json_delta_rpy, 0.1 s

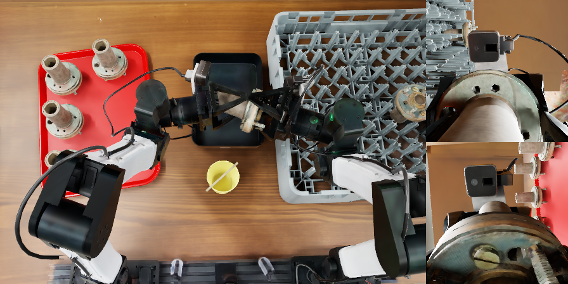R 335 -62 212, 34 94 -1, -3 0 -100, 92. L 341 -35 221, 12 -99 0, -1 0 100, 66. Camera 42 30 909, 30 -1 -95, -3 -100 0

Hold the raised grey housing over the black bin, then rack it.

{"right": {"position": {"x": 0.1, "y": -0.1, "z": -0.4}, "grip": 0.55}, "left": {"grip": 0.71}}
